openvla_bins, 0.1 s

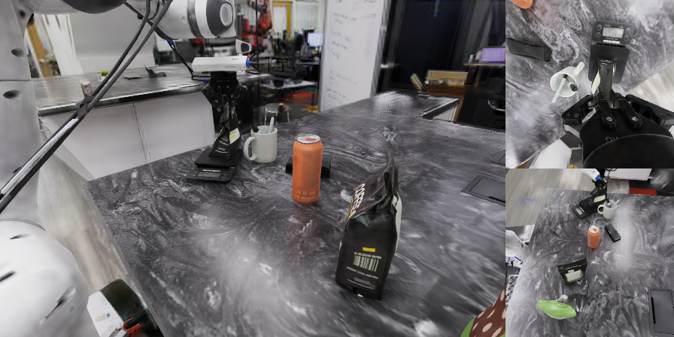R -78 -163 841, 4 86 50, -100 0 8, 19. Camera 377, -3 -89 -45

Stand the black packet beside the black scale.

128 120 124 128 128 128 0
